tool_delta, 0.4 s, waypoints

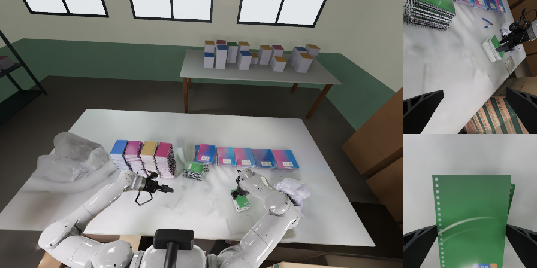R 309 1125 476, 0 100 -1, 94 0 35, 81. L -164 962 444, 78 62 9, 60 -70 -37, 89. Camera 1206, 2 72 69, 100 -3 0

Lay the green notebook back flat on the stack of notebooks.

R500500500500500500509 L500500500500500500501
